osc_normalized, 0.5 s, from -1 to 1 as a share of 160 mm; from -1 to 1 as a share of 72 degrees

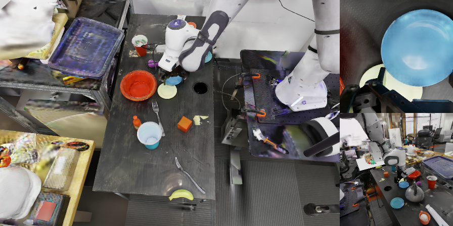R 547 -65 10, 4 10 -99, -98 -21 -6, 88. Camera 524 568 943, 3 -44 -90, -100 -5 -1

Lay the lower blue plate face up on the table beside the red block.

[0.004, -0.001, -0.002, -0.001, -0.002, -0.004, -0.96]
